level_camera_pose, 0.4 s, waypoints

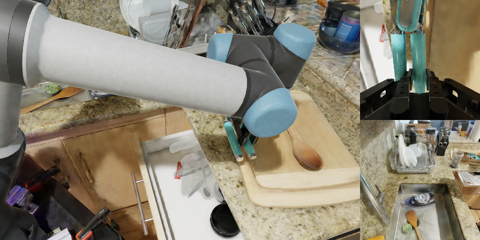R 180 517 432, -12 99 -3, 98 13 17, 21. Camera 782, 0 72 70, 100 0 0
R545629358488599497598513517021

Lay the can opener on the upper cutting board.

R568633365488599498599512510000
